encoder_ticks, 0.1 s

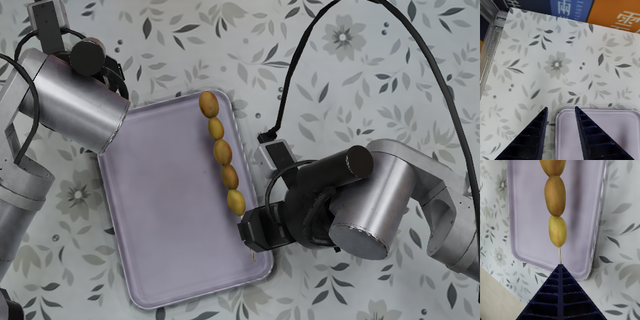R joints -42 -37 48 -107 -61 71 -47, 310 7 83, 8 50 -86, 30 -84 -46, 2. L joints -45 33 -21 -88 23 90 44, 527 237 139, 47 14 -87, 26 -96 -1, 39. Camera 134 28 1151, 26 -1 -97, -3 -100 0
1567,1630,2589,836,1359,2852,1515,2,1534,2420,1809,1041,2307,3070,2548,39

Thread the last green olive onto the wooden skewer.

1532,1666,2589,908,1307,2878,1496,0,1542,2426,1814,1091,2313,3012,2575,40
